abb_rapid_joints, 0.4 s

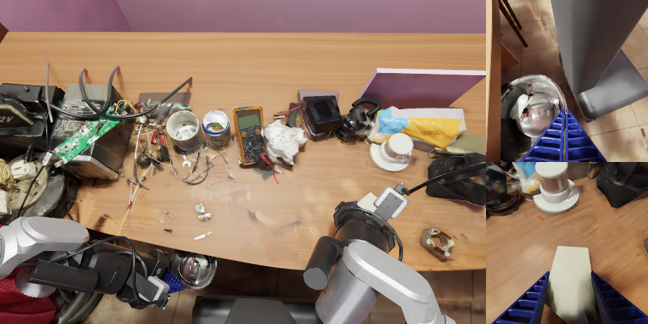R joints 1 -30 54 -107 33 81 11, 247 -250 34, 56 -41 -72, -60 -80 0, 57. L joints -35 56 -104 -80 -14 -24 73, 69 168 -27, -23 -67 -70, -93 38 -5, 4. Camera 133 4 703, 32 4 -95, 3 -100 -3
T_ROB_R: MoveAbsJ [0.7,-30.1,53.7,-107.1,33.3,80.8,11.4], vmax, fine, tool0;
T_ROB_R: g_MoveTo 56.7;
T_ROB_L: MoveAbsJ [-34.9,56.1,-104.4,-79.5,-14.2,-24.4,73.0], vmax, fine, tool0;
T_ROB_L: g_MoveTo 4.3;

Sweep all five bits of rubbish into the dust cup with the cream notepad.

T_ROB_R: MoveAbsJ [1.2,-31.4,53.3,-112.6,32.6,84.2,9.0], vmax, fine, tool0;
T_ROB_R: g_MoveTo 47.4;
T_ROB_L: g_MoveTo 0.0;
